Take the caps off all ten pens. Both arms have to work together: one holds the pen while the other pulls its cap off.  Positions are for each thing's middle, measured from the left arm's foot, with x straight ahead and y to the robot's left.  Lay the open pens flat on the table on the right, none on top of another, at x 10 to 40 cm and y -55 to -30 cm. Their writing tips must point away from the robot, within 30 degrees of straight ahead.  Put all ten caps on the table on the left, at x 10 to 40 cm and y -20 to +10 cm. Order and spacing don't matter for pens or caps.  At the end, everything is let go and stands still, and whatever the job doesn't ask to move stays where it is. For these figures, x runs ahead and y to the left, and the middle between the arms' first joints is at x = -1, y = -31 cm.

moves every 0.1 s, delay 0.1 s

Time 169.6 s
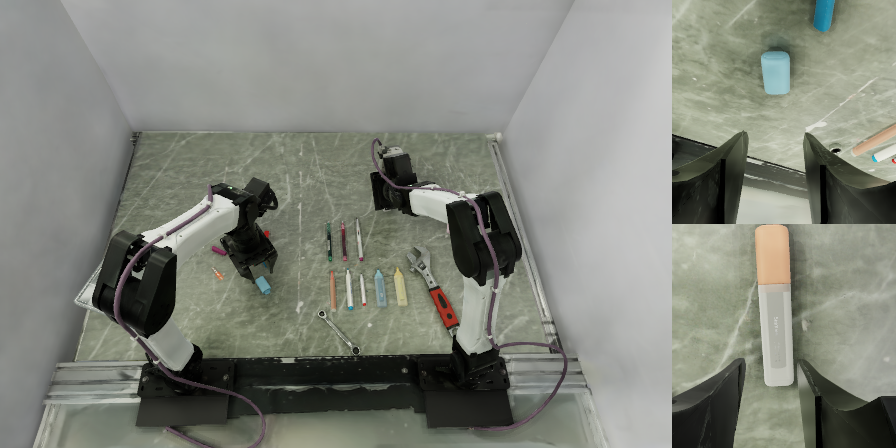C558 R540736413488574566598497521039 L460724350501600501582499557041

R496492511503497504500
R497493510503497504500
R497493510503497504500
R497493510503498503500
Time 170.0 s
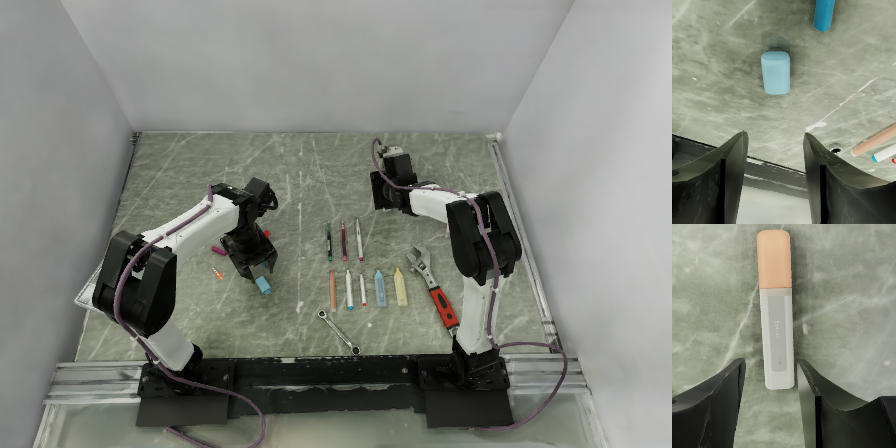C558 R540736414487574566598498521039 L460724350501600501582499557041

R497494508502499502500
R497495506
R498497503
hold
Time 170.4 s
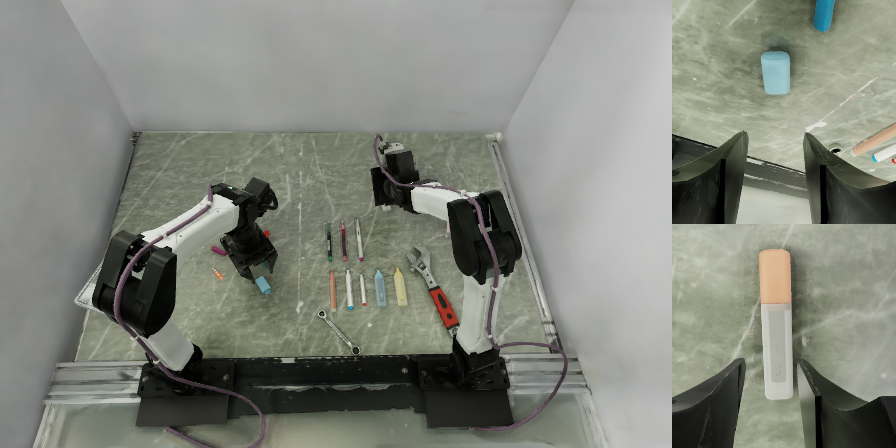C558 R539734417484572568597500523039 L460724350501600501582499557041

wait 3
R503511500
R505521501
R505523501
R505522499
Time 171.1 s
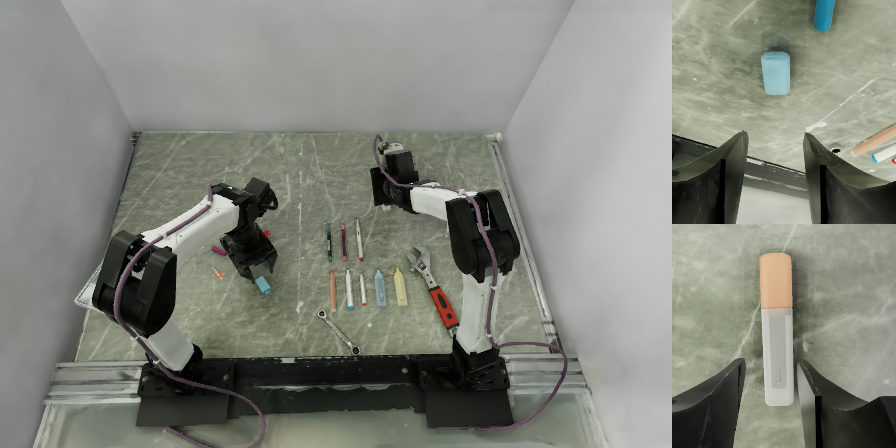C558 R539736418484572568597500523039 L460724350500600501582499557041

R503514496
R502509495
R502508493
R502509491
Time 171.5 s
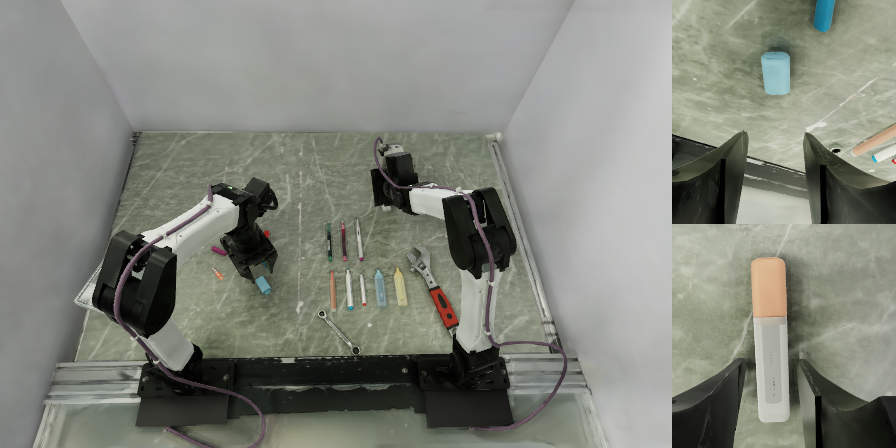C558 R540738419484571569598500522039 L460724350500600501582499557041

R503510491
R503510490
R502509491498499500461
R501505495499499500461
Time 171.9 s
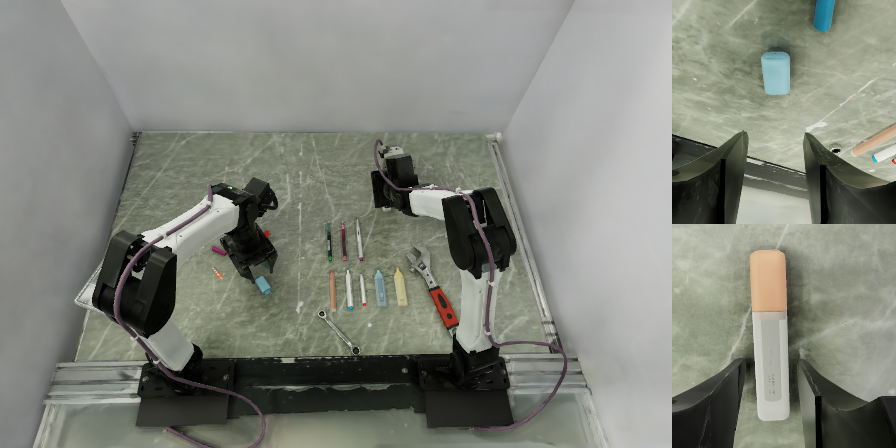C558 R540739418485571569597500522039 L460724350500600501582499557041

R501487498500499500473
R501472497499500500478
R501458497499500500478
R501457497499500500478
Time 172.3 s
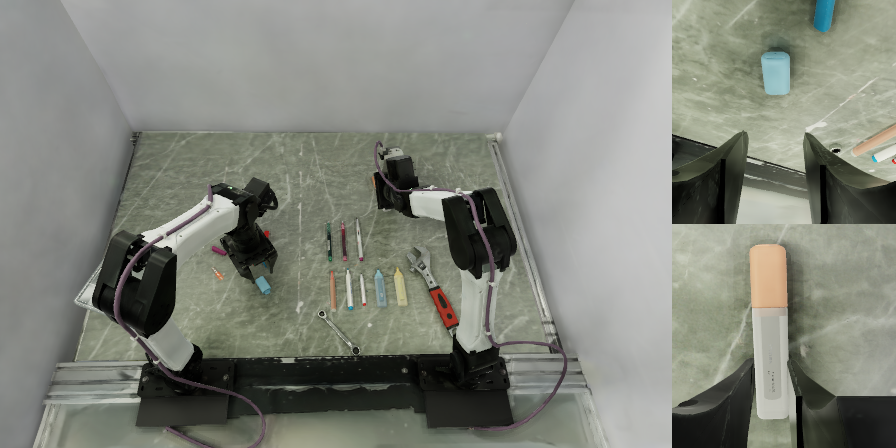C558 R540740417484572567597500523023 L460724350500600501582499557041

R500444502
R499435506503500501490
R499437506503500501490
R490449495504496501490 L505498507500498500500
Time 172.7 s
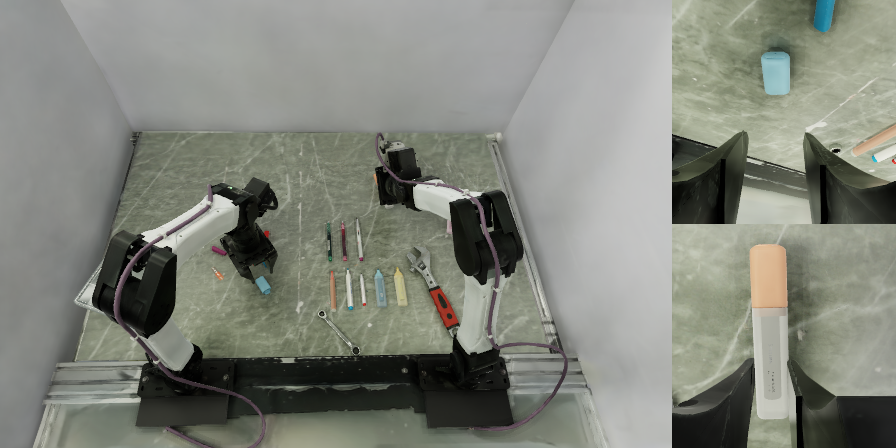C558 R540732416485574565597500523023 L460724350500600501582499557041

R483464482503492501490 L510495514500495500500
R475478470502486501490 L517492525500491500500
R470487463501481500490 L522490530499488500500
R464489461501476500490 L524489531498486500500
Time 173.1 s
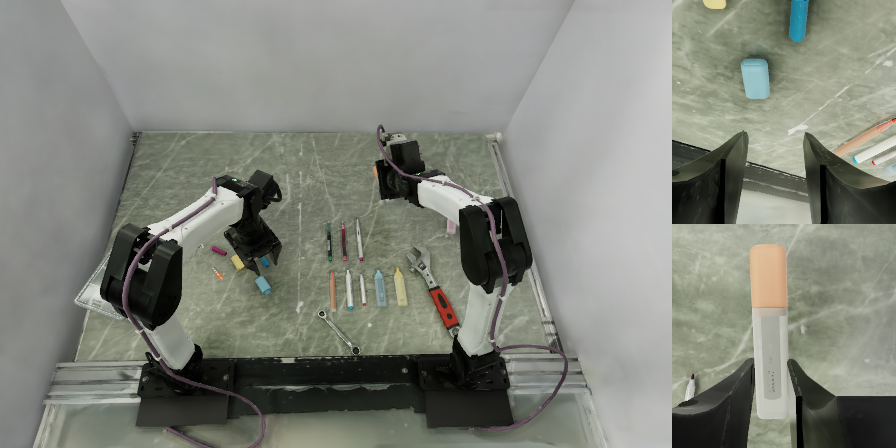C558 R538725412481573565596500529023 L464722356501600502579498561041

R463486464503475501490 L525489530498485501500
R463482467505474502490 L524488528497484501500
R464481468505474503490 L523488527497484501500
R462481469506474503490 L523488527496483501500
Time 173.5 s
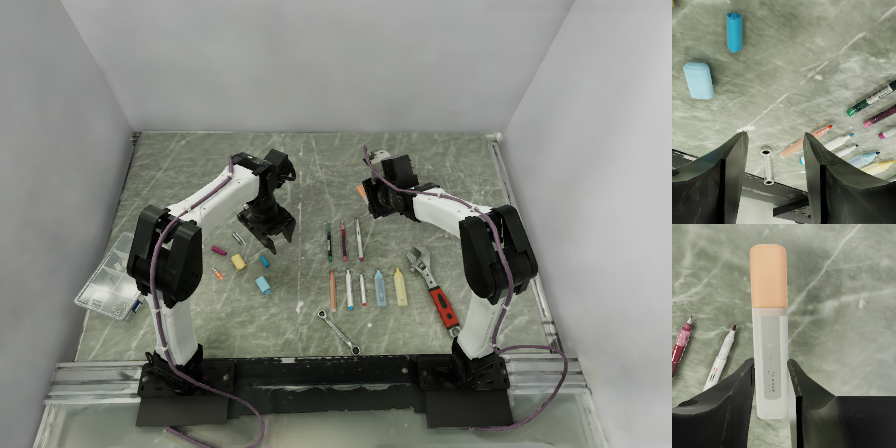C558 R530727400468576557587500549023 L472719369502600504571496570041

R461482469506473504490 L522489526496483501500
R462483467505473503490 L522489526496483501500
R463484468505474504490 L521490523495484501500
R471482477505480504490 L514493512495488502500
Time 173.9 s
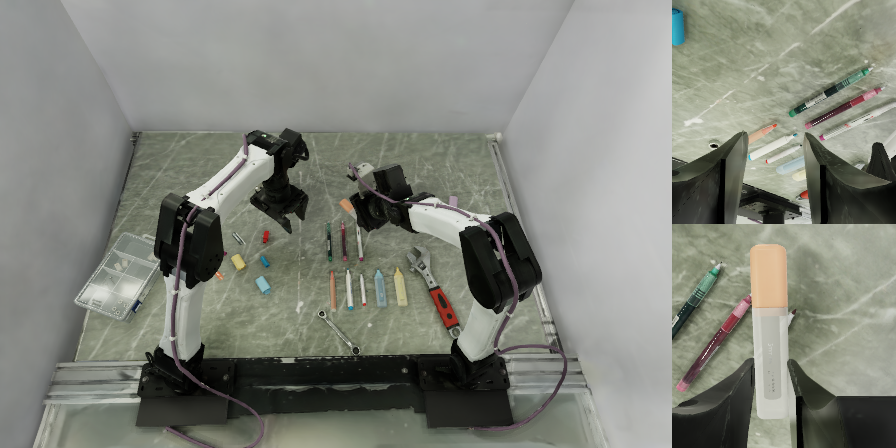C558 R521727390454575547573501568023 L479715381502600505559495580041

R474484477504482503490 L513500505495489502500
R477484480504484503490 L512505498494490502500
R477484480504485503490 L515506499495491501500
R479485481503486503490 L514507501496492501500
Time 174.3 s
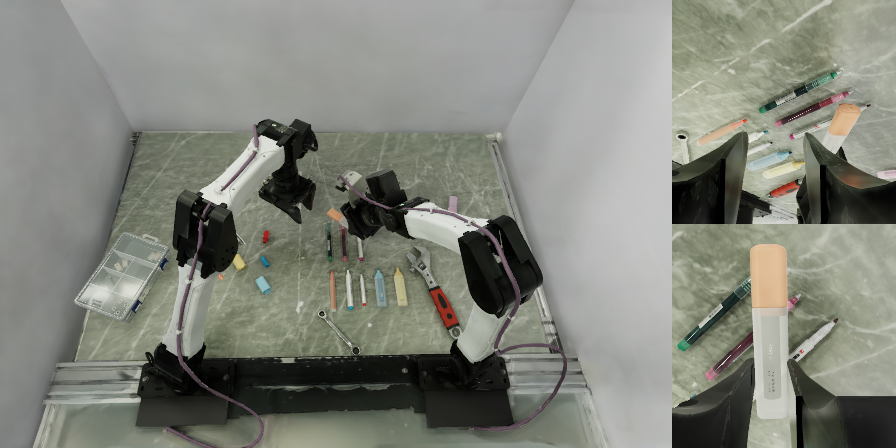C558 R516727385447574540561501579023 L484714386501600503551496586041

R482485483503488503490 L510508497497494501500
R485485485503490503490 L507508494497495501500
R486486486502492503490 L505507492497497500500
R486486486502493503490 L505509492498497500500
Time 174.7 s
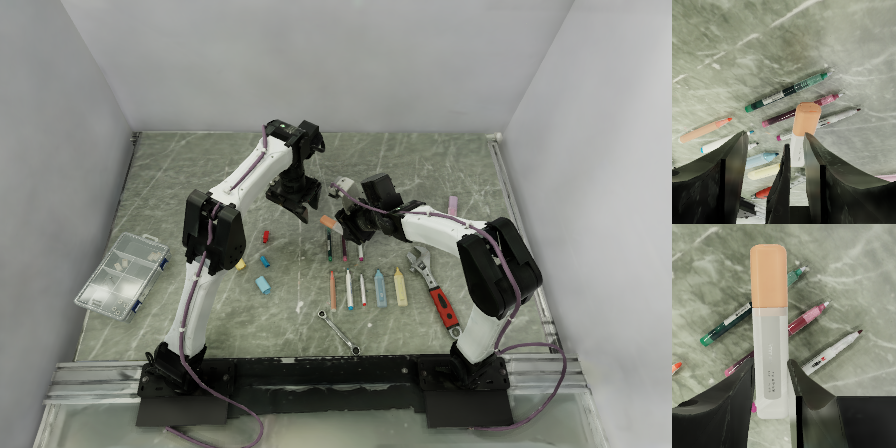C558 R512728381443574536553501584023 L487716388500600502546498589041

R486485487502493503490 L505511492498498500500
R487485487502493503490 L505511492
R488485489502494503490 L506506494
R490485491502495503490 L505503495
